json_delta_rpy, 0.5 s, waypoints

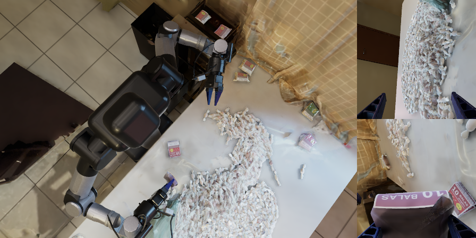R 312 -120 200, 7 88 -46, -9 -46 -89, 65. L 205 318 273, 51 -82 -26, -46 0 -89, 69. Camera 287 -33 1411, -13 15 -98, 75 67 0

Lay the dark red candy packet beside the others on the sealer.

{"right": {"position": {"x": 32.2, "y": 106.9, "z": 36.5}, "rotation": {"roll": 19.1, "pitch": 1.6, "yaw": 7.1}, "grip": 0.23}, "left": {"position": {"x": 80.7, "y": -125.7, "z": -8.4}, "rotation": {"roll": -6.0, "pitch": -11.5, "yaw": -18.8}, "grip": 0.66}}
